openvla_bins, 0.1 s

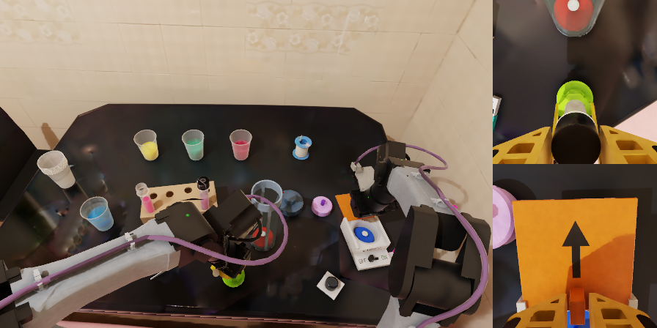R 307 124 837, -3 43 90, 99 -13 10, 11. L -31 197 678, 20 38 90, 82 44 -37, 29. Camera 788, 0 -64 -77

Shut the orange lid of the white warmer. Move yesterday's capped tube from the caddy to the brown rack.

128 128 128 128 129 128 0 128 128 128 128 128 128 0
